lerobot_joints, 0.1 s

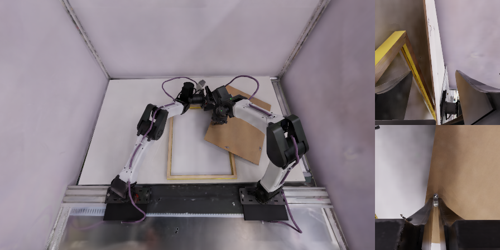R joints 27 104 76 -37 3 41, 354 -107 86, 40 13 -91, -19 -95 -23, 7. L joints -29 155 115 24 51 -68, 480 -132 77, 15 -97 -17, -14 -19 97, 65. Camera -120 10 856, 51 3 -86, 1 -100 -3
{"right_j1.pos": 26.8, "right_j2.pos": 104.1, "right_j3.pos": 75.6, "right_j4.pos": -36.9, "right_j5.pos": 3.4, "right_j6.pos": 40.8, "right_grip.pos": 8, "left_j1.pos": -28.6, "left_j2.pos": 155.3, "left_j3.pos": 115.2, "left_j4.pos": 24.2, "left_j5.pos": 51.2, "left_j6.pos": -68.1, "left_grip.pos": 74}

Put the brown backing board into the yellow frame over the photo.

{"right_j1.pos": 26.8, "right_j2.pos": 104.1, "right_j3.pos": 75.6, "right_j4.pos": -36.9, "right_j5.pos": 3.4, "right_j6.pos": 40.8, "right_grip.pos": 0, "left_j1.pos": -30.1, "left_j2.pos": 157.5, "left_j3.pos": 119.5, "left_j4.pos": 20.2, "left_j5.pos": 48.9, "left_j6.pos": -69.2, "left_grip.pos": 76}
